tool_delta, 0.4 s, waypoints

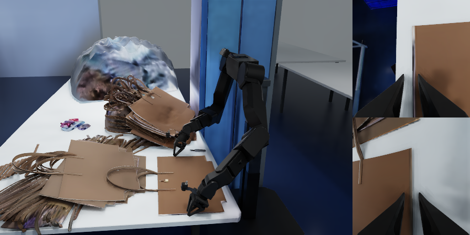R -7 866 1725, -43 84 -34, -6 35 94, 29. L 58 866 1166, -57 82 -11, -6 9 99, 29. Camera 884, 0 34 94, 100 0 0

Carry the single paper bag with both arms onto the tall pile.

R498499503500499500471 L500502500500500500471
